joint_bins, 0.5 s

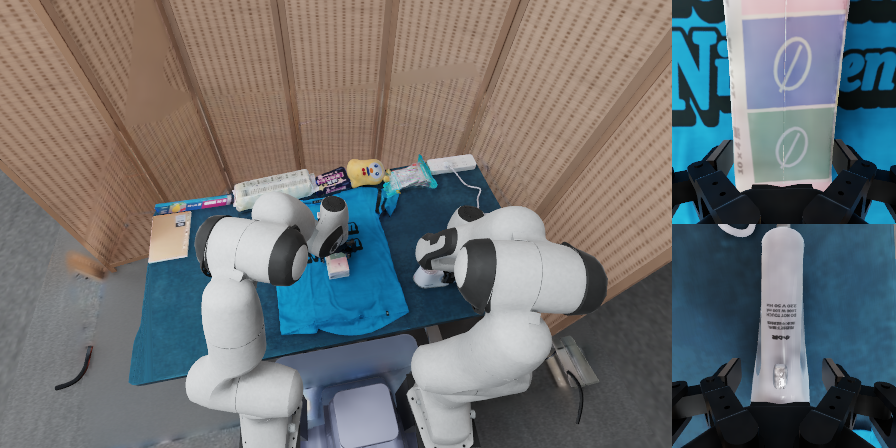R joints -5 -2 -9 -160 -1 158 38, 370 -337 77, 0 0 -100, -100 10 0, 72. L joints -12 23 -12 -133 12 154 -86, 469 26 32, 0 1 -100, 12 -99 -1, 85. Camera -163 42 1186, 56 -2 -83, -7 -100 -2

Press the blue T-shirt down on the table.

128 103 128 128 122 103 133 216 133 111 121 126 119 113 134 255
